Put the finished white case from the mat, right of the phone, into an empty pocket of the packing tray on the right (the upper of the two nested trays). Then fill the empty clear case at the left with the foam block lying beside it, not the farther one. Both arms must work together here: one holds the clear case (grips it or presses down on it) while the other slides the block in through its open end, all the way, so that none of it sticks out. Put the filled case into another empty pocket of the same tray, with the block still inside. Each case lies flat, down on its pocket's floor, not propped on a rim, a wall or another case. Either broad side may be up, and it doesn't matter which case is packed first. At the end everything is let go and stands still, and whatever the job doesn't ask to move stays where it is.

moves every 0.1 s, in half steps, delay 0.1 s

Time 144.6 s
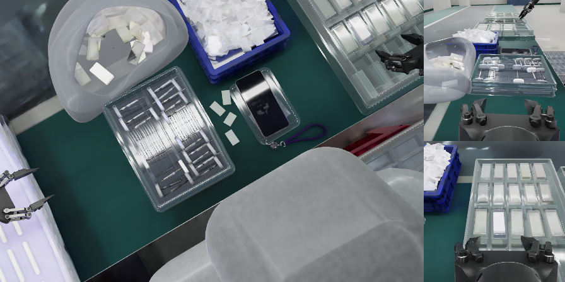C581 R607800356465577554584500554074e653696237 L411797270576545547553500415070e391695187

hold
hold
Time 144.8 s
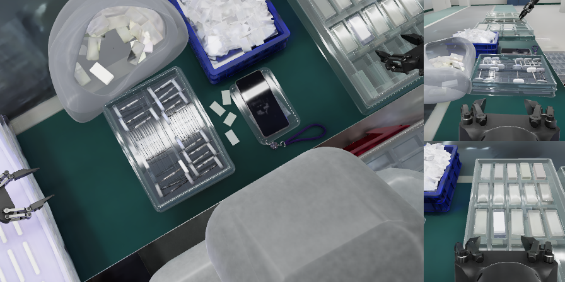C581 R607800356465577554584500554074e653696237 L411797270576545547553500415070e391695187

hold
hold
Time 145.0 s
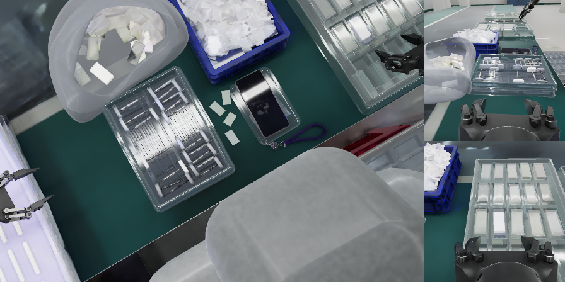C581 R607800356465577554584500554074e653696237 L411797270576545547553500415070e391695187

hold
hold
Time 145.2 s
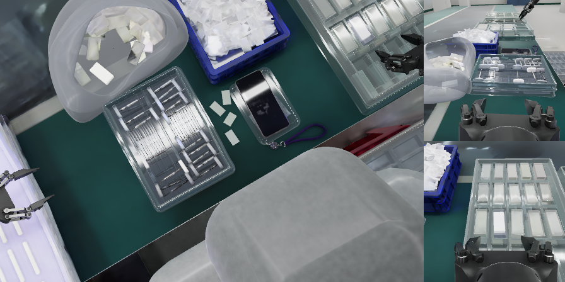C581 R607800356465577554584500554074e653696237 L411797270576545547553500415070e391695187

hold
hold
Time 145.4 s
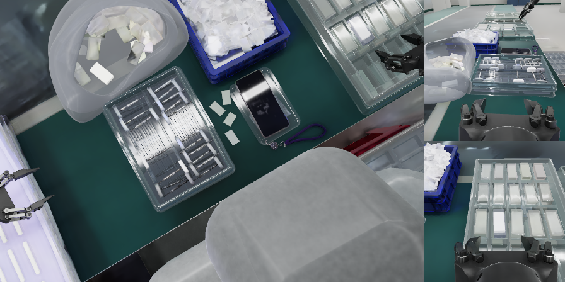C581 R607800356465577554584500554074e653696237 L411797270576545547553500415070e391695187

done
